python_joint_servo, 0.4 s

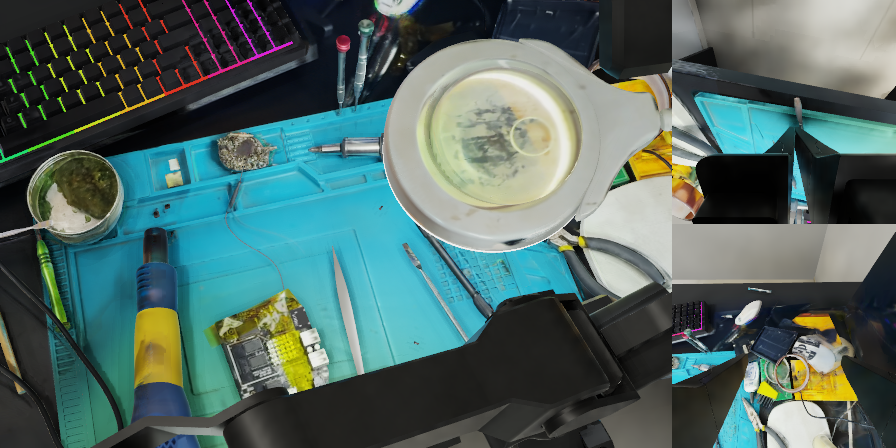R joints -1 68 65 -37 1 1, 351 -318 247, 75 -3 -66, -4 -100 0, 86. L joints -76 136 110 -53 -21 96, 181 -161 20, 39 -9 -91, -14 98 -16, 0. Camera -50 25 792, 44 -9 -89, -20 -98 1
right.servo_j([-0.013, 1.186, 1.127, -0.653, 0.015, 0.013])
right.gripper.move(0.086)
left.servo_j([-1.328, 2.374, 1.919, -0.921, -0.371, 1.672])
left.gripper.move(0.000)

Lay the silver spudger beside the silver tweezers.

left.servo_j([-1.331, 2.404, 2.050, -1.083, -0.381, 1.651])
left.gripper.move(0.022)
